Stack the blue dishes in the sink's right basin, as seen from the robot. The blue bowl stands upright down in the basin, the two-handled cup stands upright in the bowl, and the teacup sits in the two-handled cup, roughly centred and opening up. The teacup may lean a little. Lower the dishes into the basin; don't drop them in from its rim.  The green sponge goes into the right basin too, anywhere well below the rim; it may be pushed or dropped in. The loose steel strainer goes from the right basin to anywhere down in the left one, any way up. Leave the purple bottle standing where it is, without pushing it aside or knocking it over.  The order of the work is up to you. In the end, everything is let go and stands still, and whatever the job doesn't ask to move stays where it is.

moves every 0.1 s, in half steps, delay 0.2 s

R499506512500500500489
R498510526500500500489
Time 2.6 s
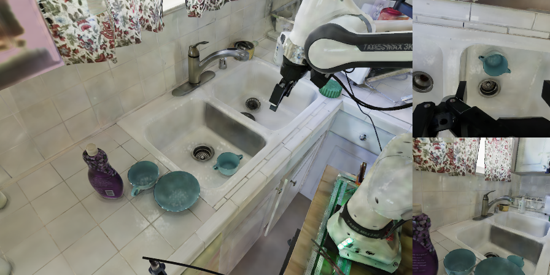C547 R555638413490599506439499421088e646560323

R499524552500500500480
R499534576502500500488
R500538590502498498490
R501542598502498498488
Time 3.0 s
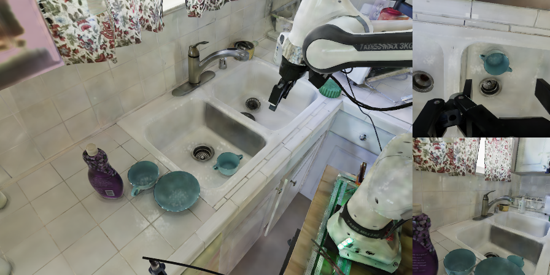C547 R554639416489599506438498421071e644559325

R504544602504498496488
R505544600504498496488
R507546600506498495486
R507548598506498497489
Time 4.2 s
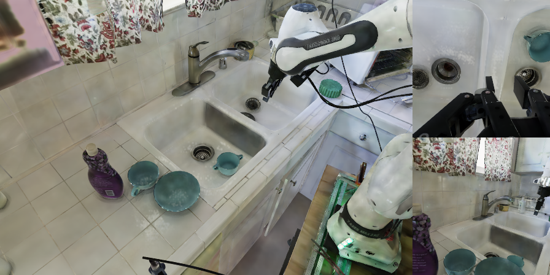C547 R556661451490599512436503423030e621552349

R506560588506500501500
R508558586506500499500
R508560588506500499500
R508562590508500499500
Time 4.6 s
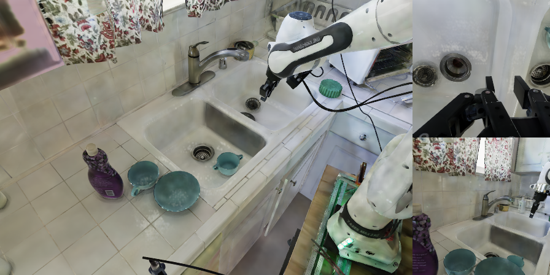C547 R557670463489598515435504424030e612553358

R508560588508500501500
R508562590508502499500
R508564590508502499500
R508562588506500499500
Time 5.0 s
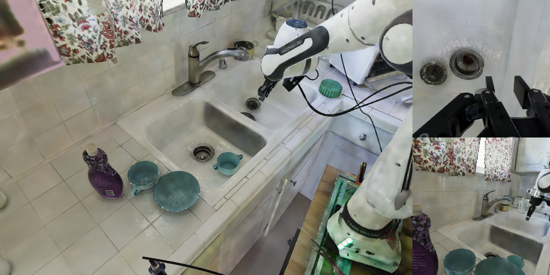C547 R559678473489598519434507425030e603556367

R506564588506500501500
R504564590508500501500
R504562588508500501500
R504564588508500501500
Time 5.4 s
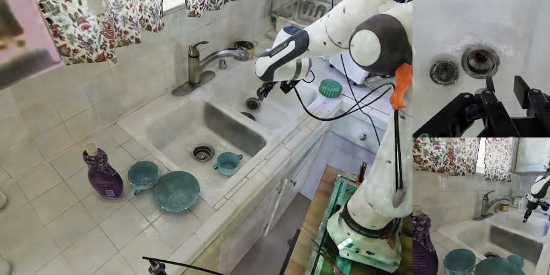C547 R561687485489597522433509427030e595562376

R502566588506500501500
R502564586506500501500
R500566588506500501500
R500566590506500501500
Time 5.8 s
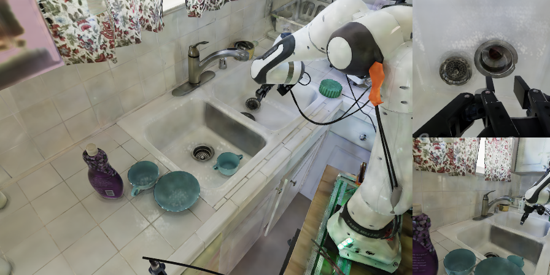C547 R562696495490596525432512428030e590569385

R500566588506500503500
R498566589506500503500
R498568589506500503500
R496564585
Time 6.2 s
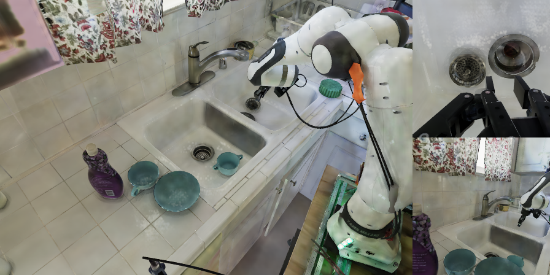C547 R563705506490596528431514429030e587578395

R494550567
R493542559
R493536551
R492532547
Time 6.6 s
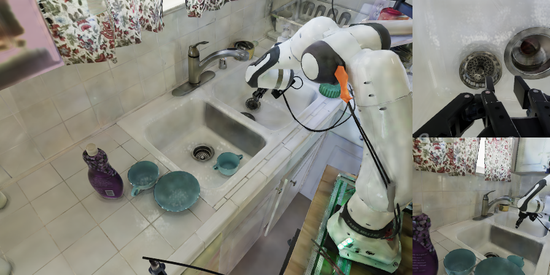C547 R564713516491595530430515430030e585587403

R492530541
R493526533
R492524527
R494522523
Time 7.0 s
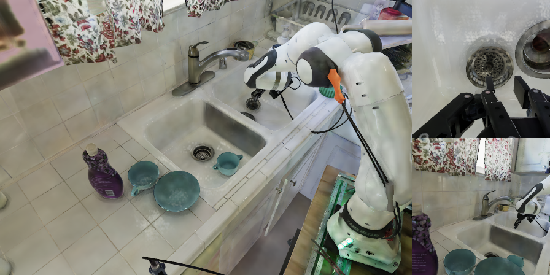C547 R563717522491595531430516430030e585593406

R494520521
R496520518
R496518516
R495514513
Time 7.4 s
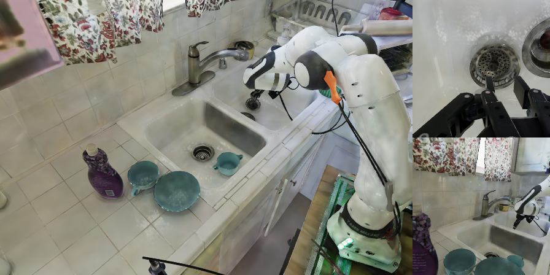C547 R563719525491594532430517430030e585596408

R495510507
R494508503
R494506501
R496506500
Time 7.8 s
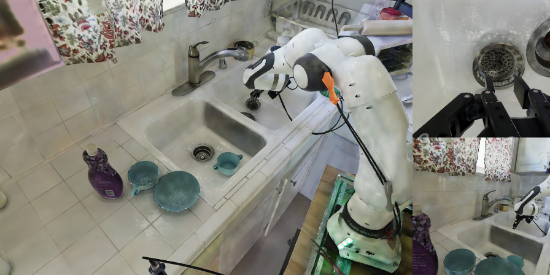C547 R563721527491594532430517430030e585598409

R498506500
R500504502
hold
hold
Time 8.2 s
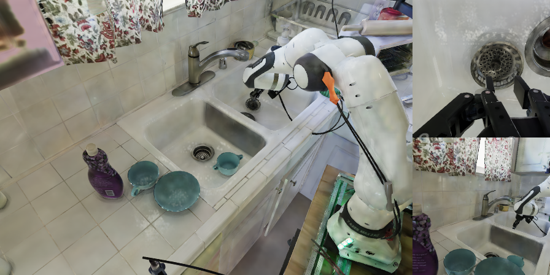C547 R563721527489595530430515430030e585599410

hold
hold
hold
hold
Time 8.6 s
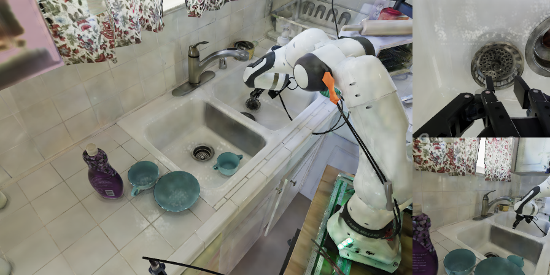C547 R563722527489595530431514429030e585600410

hold
R500518504
R499536510
R499534510
R498540516
R498538518
R496536520
R498526518
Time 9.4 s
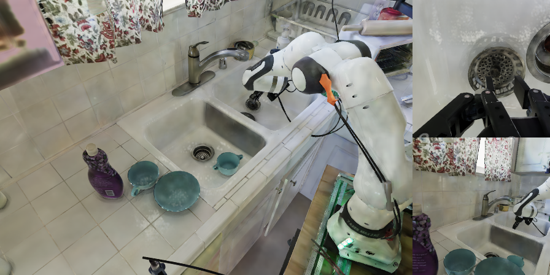C547 R562727527489595529431514429030e585603412

R498522516
R498520516
R497518514
R497518514
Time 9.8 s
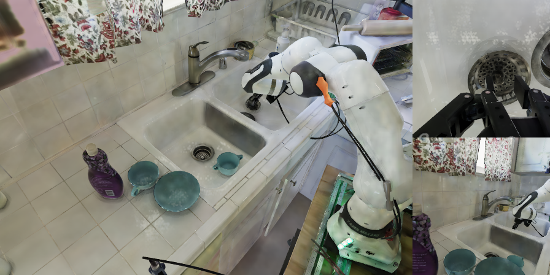C547 R562731529489595529431514429030e585607414

R497520514
R497520514
R497516512
R497510510
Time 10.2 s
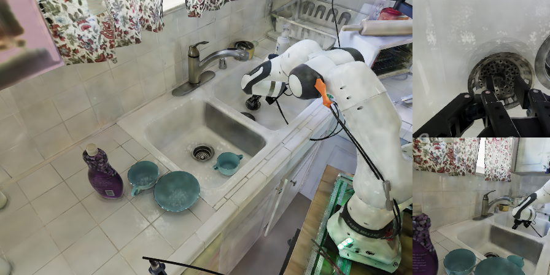C547 R562733530489595529431514429030e585610414

R499504508
R499500506
R499500506
R500500504
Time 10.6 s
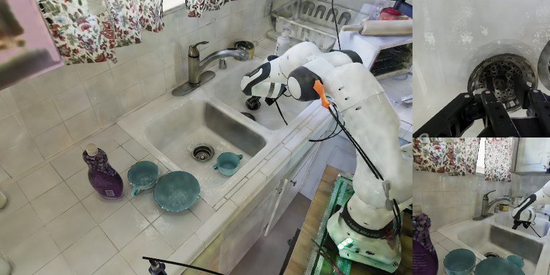C547 R562735530489595529431514429030e585612415

hold
hold
hold
hold
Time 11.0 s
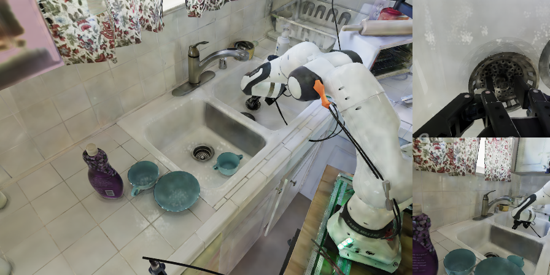C547 R562735531489595530431514429030e585612415

hold
hold
hold
R500498500500500500470
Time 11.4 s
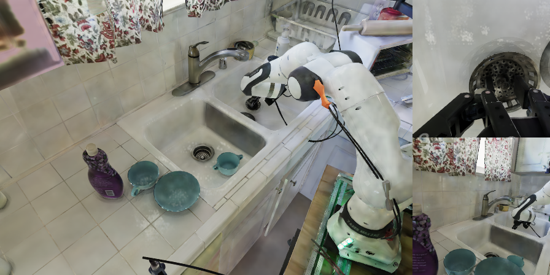C547 R562735531489595530431514429030e585612415

R500500500500500498471
R500500500500500498474
R500500500500500498484
R500500500500500498489
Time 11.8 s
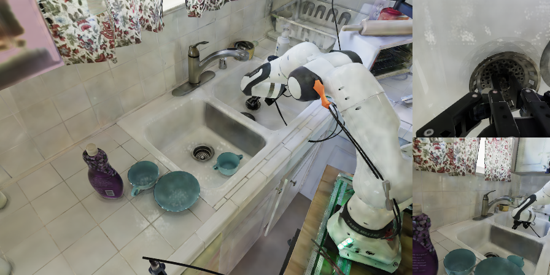C547 R562735531489595530430514430014e585612415

R500500500500500498489
R500500500502500498489
hold
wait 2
R504498500
